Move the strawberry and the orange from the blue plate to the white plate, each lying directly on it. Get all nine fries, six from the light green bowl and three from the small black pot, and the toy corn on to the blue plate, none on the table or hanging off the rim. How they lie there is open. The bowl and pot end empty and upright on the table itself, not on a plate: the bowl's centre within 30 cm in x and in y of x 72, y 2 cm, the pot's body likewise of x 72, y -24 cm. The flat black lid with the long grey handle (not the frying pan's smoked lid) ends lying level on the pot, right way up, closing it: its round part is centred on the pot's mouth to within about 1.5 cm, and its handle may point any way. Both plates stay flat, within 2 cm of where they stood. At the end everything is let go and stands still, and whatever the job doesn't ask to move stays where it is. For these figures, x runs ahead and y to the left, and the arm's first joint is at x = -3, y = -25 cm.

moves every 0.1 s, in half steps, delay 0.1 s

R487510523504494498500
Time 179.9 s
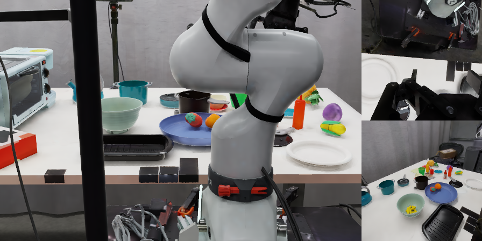C518 R556552516477590463404472493088e535453433

R475518549507488498500
R451536591515478497500
R431548624518470496500
R418556647522466497500
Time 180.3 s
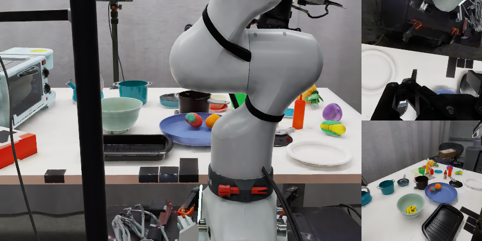C518 R552555523481592466404475486088e535453437

R416558658522464497500
R420558663522464497500
R423558666522464497500
R422558668522464497500
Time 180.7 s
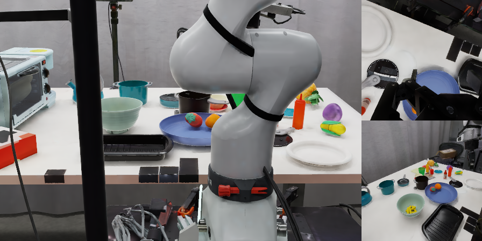C518 R540563541489596475407481468088e533454447

R422558668522464497500
R421558669522462497500
R419558671522462497500
R422556668521464499500
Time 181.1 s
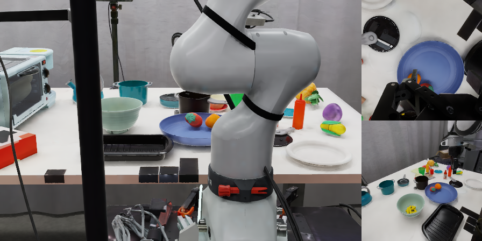C518 R527573567497599487415490448088e528458465

R423556666521464496500
R441546637517470498500
R456536611512476497500
R479520572507484498500
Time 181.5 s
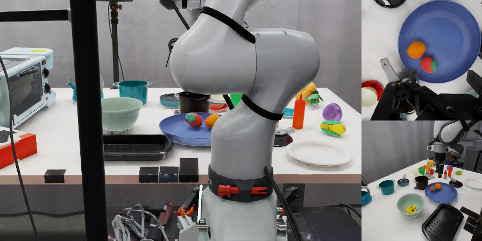C518 R515581587499600497425497434088e524464479

R494506546504490498500
R502496530504494498500
R505494519
R503494515
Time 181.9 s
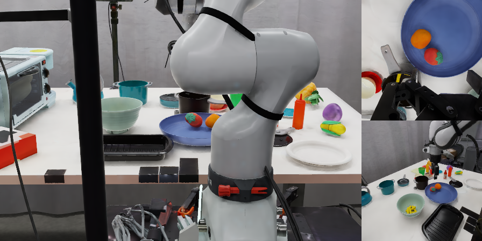C518 R513583592499600499428499431088e522468484

R504496511
R505500507
R505502504
R504504501
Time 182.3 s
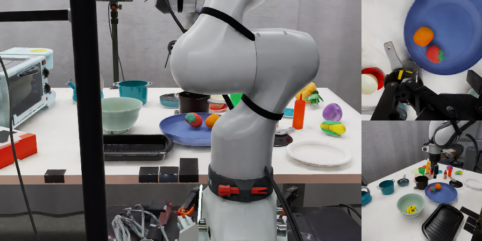C518 R513582594500600500429500430088e522468484

hold
hold
hold
hold
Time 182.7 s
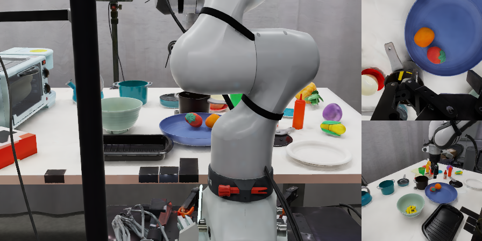C518 R514583594500600500429500430088e522468485

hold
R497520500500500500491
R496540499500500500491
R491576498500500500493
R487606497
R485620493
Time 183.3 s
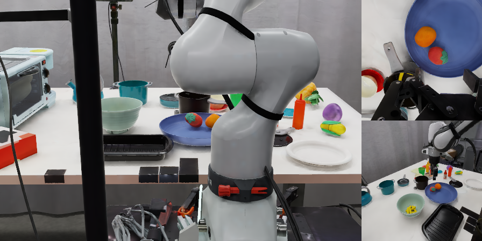C518 R514588595501600501429501430078e522470487

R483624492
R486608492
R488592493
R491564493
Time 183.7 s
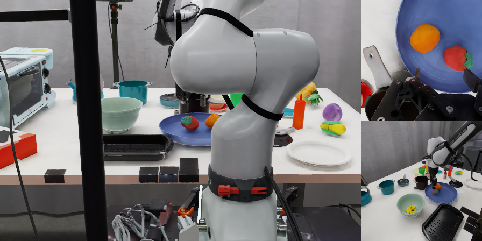C518 R513606595502600500429501429078e520476494

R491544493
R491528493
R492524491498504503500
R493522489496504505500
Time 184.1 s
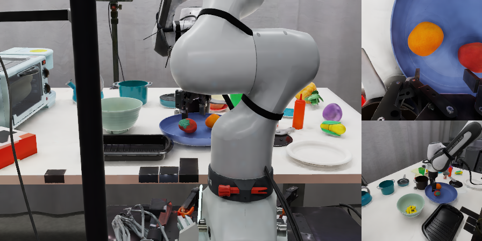C518 R513612595502600501430502429078e520479497

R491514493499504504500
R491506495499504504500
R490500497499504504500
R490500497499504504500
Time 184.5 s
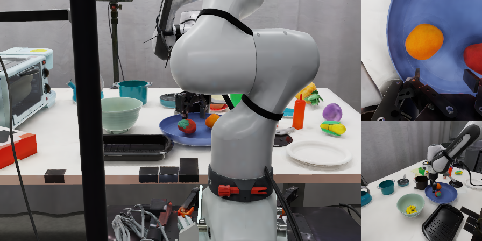C518 R513614594502600500430501429078e520480498

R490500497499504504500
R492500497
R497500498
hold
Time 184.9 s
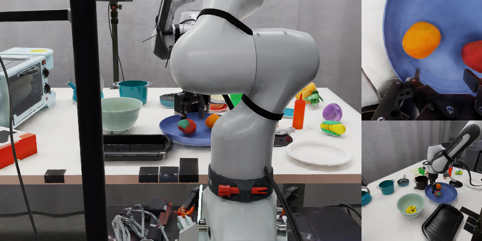C518 R512614594500600500429500430078e520480498

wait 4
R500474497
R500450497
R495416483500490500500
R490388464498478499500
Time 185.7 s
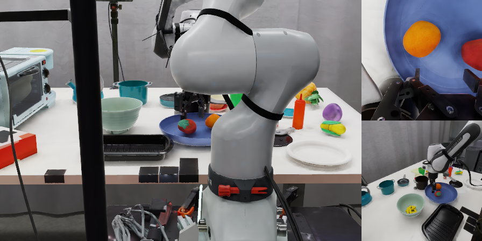C518 R511612595500600501428500430078e520479497

R480404428498454499500
R474432393497436498500
R479486384497436495500
R486530388497442495500
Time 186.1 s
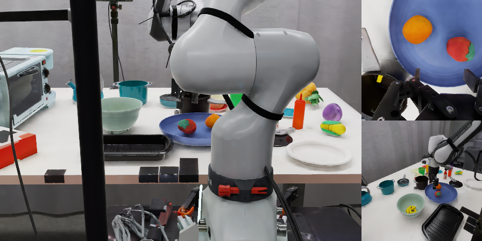C518 R506601590498600501444499417078e521473490

R499560423499460494500
R509574453501474496500
R514566476504486495500
R515556491504492495500
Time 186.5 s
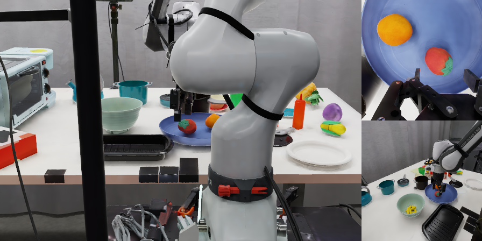C518 R504608578498600499460498408078e521470487

R512540497504494495500
R510528500502494497500
R509514502502494497500
R509506502502494497500
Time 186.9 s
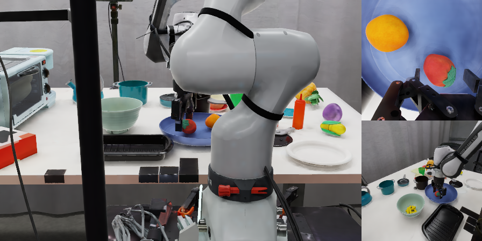C518 R504614578498600499461498408078e520473490

R509502502502494497500
R508502503502494497500
R506502502502494497500
R506502502
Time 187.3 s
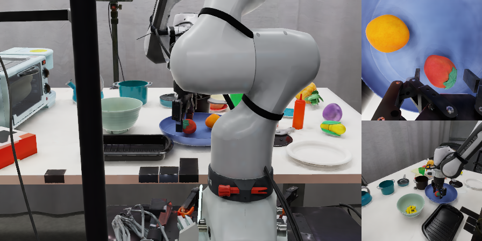C518 R505615578499600499462499408078e521473490

R506502499
R504502498
hold
hold
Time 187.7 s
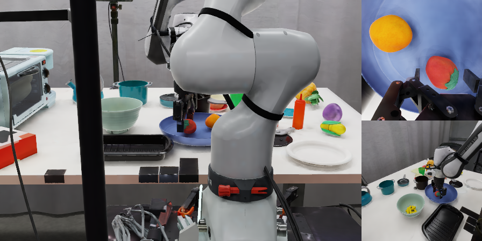C518 R506615578500600500463500407078e521473491

hold
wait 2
R500498500500500500460
R500498500500500500460
R500498500500500500460
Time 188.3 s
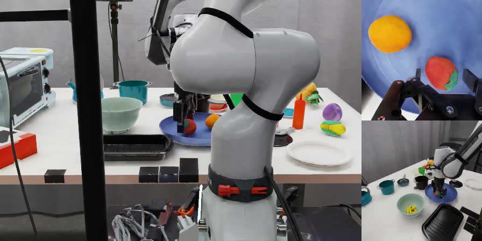C518 R506615578500600500463500407076e521473491

R500498500500500500460
R500498500500500500460
R500498500500500500460
R500498500500500500460
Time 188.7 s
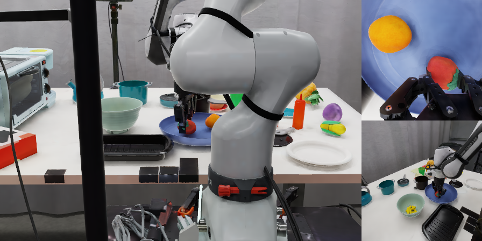C518 R506615578500600500463500407044e521473491

R500498500500500500460
R500498500500500500460
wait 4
R500472500
R501446498
R527406485500504500490
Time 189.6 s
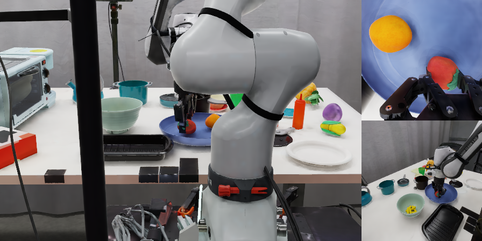C518 R506615578500600500463500407044e521473490

R555376469498508499490
R600396444496512499490
R636430421496516499490
R655474406496518499490
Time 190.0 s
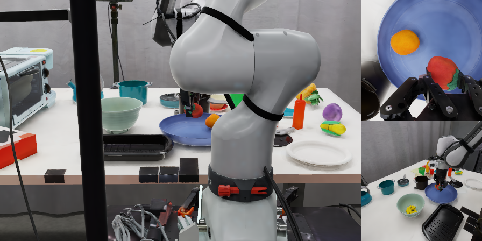C518 R513600578500600502460502408044e524466482

R660506400494520501490
R654520405496520502490
R648524412499520502490
R643522419500520503490
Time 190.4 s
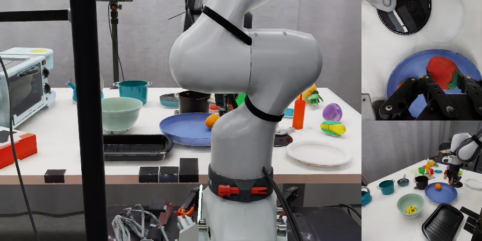C518 R539600565502600499452500413044e531461474

R642520423502520504490
R642518426503520505490
R644516427503520505490
R644516430505520504490
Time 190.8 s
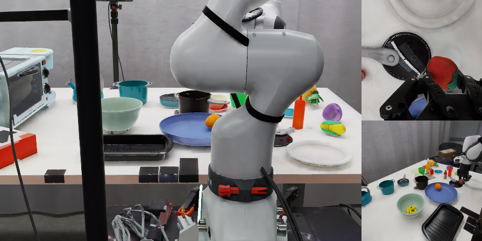C518 R563604553502600498444500417044e536461471

R644516430503522502490
R621528443503518502490
R599542455503516502490
R557552479503510502490
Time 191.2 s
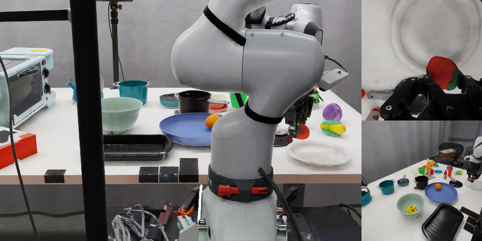C518 R585607542501600499436500423044e542461470

R527556495502506501490
R505548507
R499538512
R499524514
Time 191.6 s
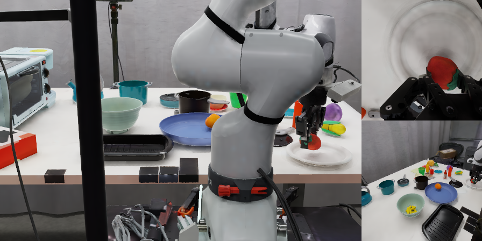C518 R590613538501600499434500424043e545463474

R502514514
R504508514
R504506514
R504506514
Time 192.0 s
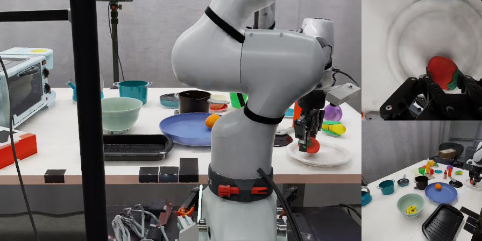C518 R590615539501600499434500425043e545464476

R503506510
R502504507
R500502503
hold
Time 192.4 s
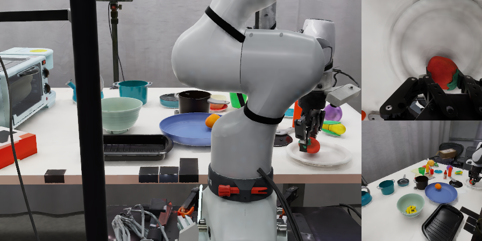C518 R590616540500600500434500425043e545465477

hold
hold
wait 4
R500498497499500502524
R500498497499500502524
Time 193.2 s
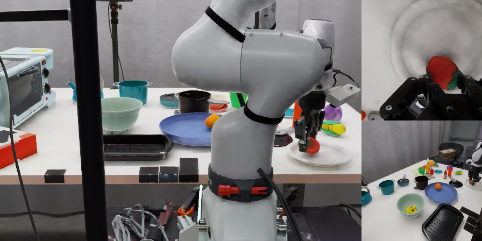C518 R590616541500600500434500425043e545465477

R500498497499500502524
R500498497500500500518
R500498497500500500509
hold
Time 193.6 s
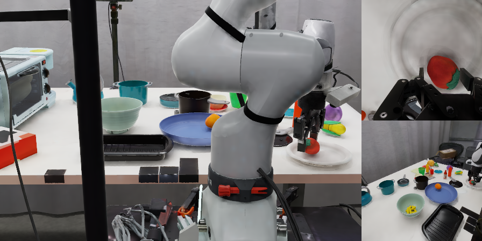C518 R590616541500600500434500425067e545465477

hold
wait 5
R496472499
R493446502
R457432529499476502500
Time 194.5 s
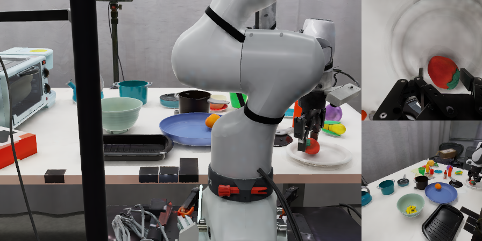C518 R591615541500600500434500425067e545465477

R420426557499456502500
R389438583498438499511
R371454600498428499511
R369468606497424498509
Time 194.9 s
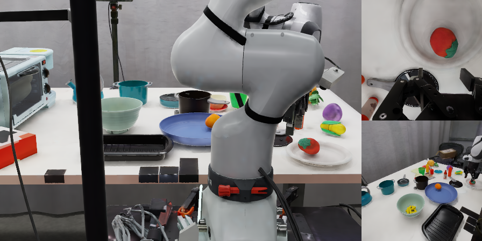C518 R579605549499600502450501413073e541461472

R374478605495422496500
R383482607495420496500
R386486609495420496500
R387490615495422496500
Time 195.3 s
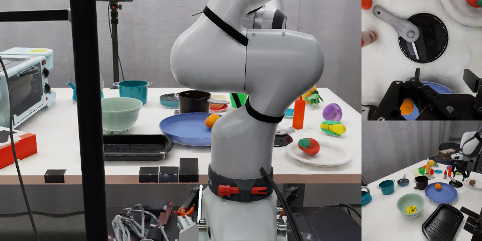C518 R557599564498600502488502401078e536461473

R387494618497422495500
R389496619497424495500
R390498617497424495500
R416504597495440496500
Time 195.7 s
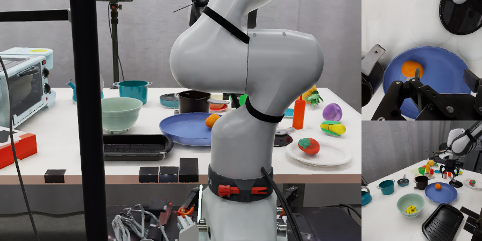C518 R537594579498600502528503404078e532464479

R441508578495454496500
R476514553495474496500
R498518534497486495500
R508518522497494495500
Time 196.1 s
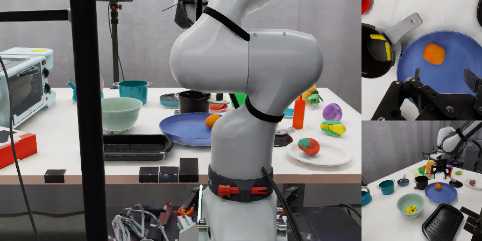C518 R527593589498600502548503412078e530468485

R509518515497496495500
R509516512497498495500
R508514509495498496500
R505514509
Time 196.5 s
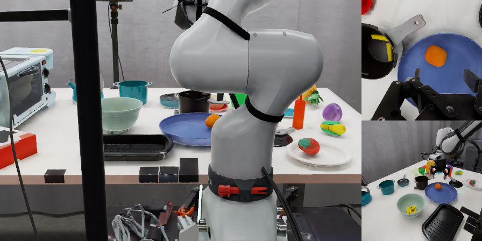C518 R527593590499600501550501414078e530469486

R504510508
R501506506
hold
hold
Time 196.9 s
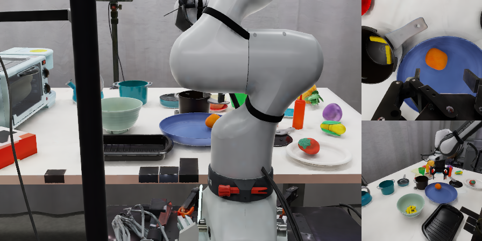C518 R528595591500600499551500414078e531470488

R497496498
R498496496
R501496496
R501498496
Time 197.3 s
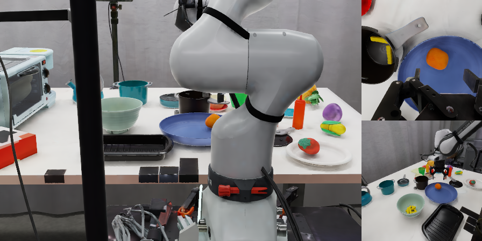C518 R528595592500600499550500414078e531471489

R501498496
R501498496
R501498496
R501498496
R501524496
R499550494
R499582494
R500606500
R499604507
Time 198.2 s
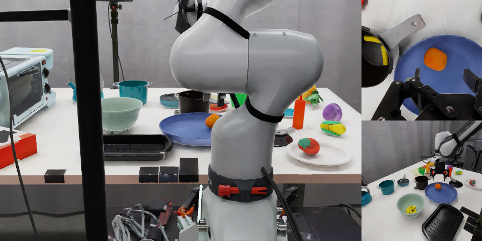C518 R528600590500600498550498414078e531472490

R500590510
R500564513
R502542514506500499500
R502524517506500499500
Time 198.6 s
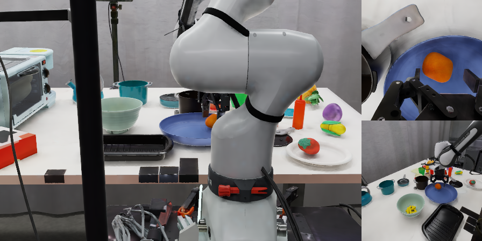C518 R527612589499600497550497414078e531477495

R502514517506500499500
R502510517506500499500
R502510517506500499500
R502510517506500499500
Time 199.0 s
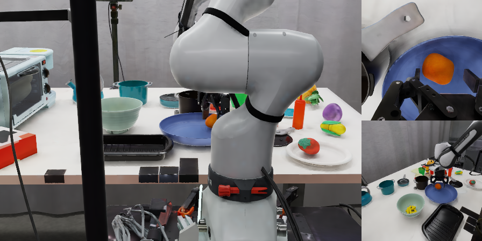C518 R527613589499600497550498414078e531477496

R502510514
R503508510
R502506507
R502502504
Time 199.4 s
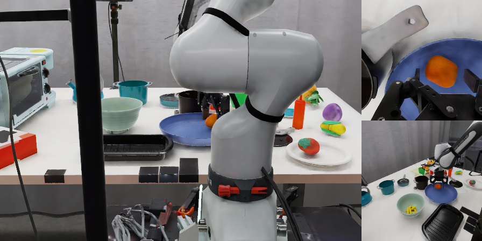C518 R528614590499600499550499414078e531478497

hold
hold
hold
hold
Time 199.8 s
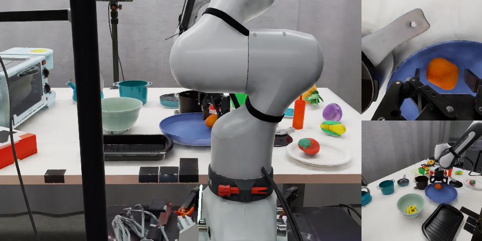C518 R528615591500600499550500414078e531478497

hold
hold
hold
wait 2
R500500497500500500460
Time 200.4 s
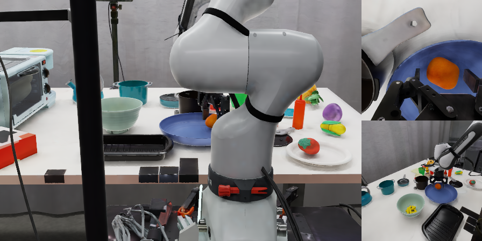C518 R528615591500600499550500414078e531478497

R500500497500500500460
R500500497500500500460
R500500497500500500460
R500500497500500500460
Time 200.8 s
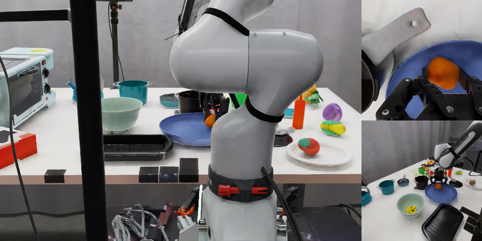C518 R528615591500600499550500414057e531478497

R500500497500500500460
R500500497500500500460
R500500497500500500460
R500500497500500500460
